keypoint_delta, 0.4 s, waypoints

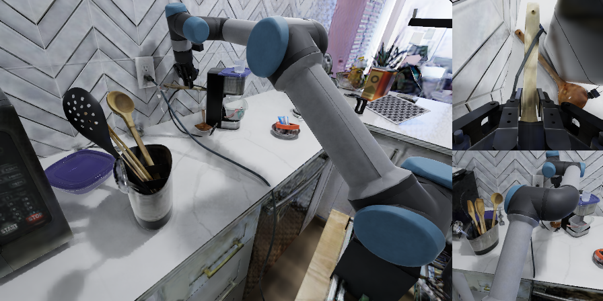R -152 273 989, 10 97 23, 83 5 -56, 18. Camera 464, 3 53 85, 100 -6 0

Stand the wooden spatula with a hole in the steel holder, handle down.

R522453512463507437432507457
